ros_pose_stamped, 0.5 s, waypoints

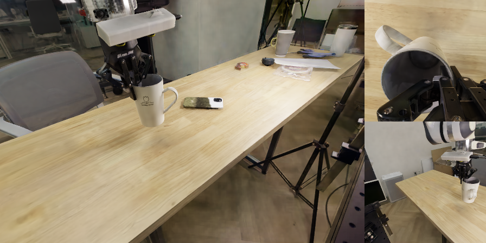R 599 22 150, 2 -7 -100, 1 100 -7, 6. Camera 214 208 351, 61 -54 -58, -69 -72 -5
pose: {position: {x: 0.5990, y: 0.0220, z: 0.1502}, orientation: {x: 0.006, y: 0.999, z: -0.035, w: 0.009}}
gripper: {position: 0.0059}

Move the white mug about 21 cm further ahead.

pose: {position: {x: 0.6878, y: 0.0214, z: 0.1446}, orientation: {x: 0.006, y: 0.999, z: -0.034, w: -0.001}}
gripper: {position: 0.0000}
